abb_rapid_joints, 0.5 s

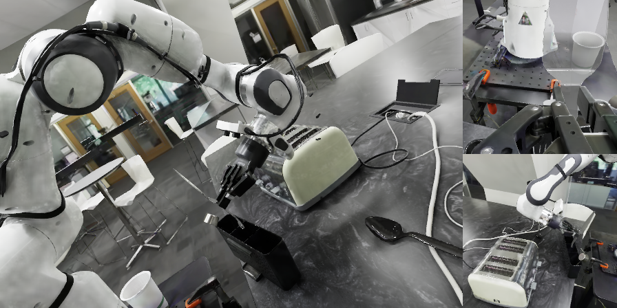R joints -21 37 37 -105 -5 70 15, 336 101 215, -91 -10 -40, -13 99 4, 22. Camera 333 -548 505, 12 95 -30, 83 -26 -49
MoveAbsJ [-20.7,37.1,36.9,-104.9,-5.5,69.6,15.5], vmax, fine, tool0;
g_MoveTo 21.8;

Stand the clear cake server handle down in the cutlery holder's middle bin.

MoveAbsJ [-18.1,45.2,33.6,-104.0,-9.4,78.3,15.3], vmax, fine, tool0;
g_MoveTo 0.5;
